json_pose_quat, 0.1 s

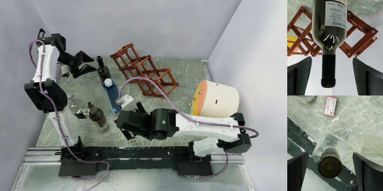R 96 21 242, 51 42 -75, 66 -75 3, 74. L 442 259 241, 21 -54 -82, 93 37 -1, 70. Camera -126 -3 854, 52 -4 -85, -1 -100 4
{"right": {"position": [0.096, 0.021, 0.242], "rotation": [0.112, -0.872, -0.335, -0.338], "gripper": 0.074}, "left": {"position": [0.442, 0.259, 0.241], "rotation": [0.248, 0.533, 0.791, -0.173], "gripper": 0.070}}

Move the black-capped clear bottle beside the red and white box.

{"right": {"position": [0.098, 0.026, 0.236], "rotation": [0.118, -0.875, -0.333, -0.331], "gripper": 0.034}}
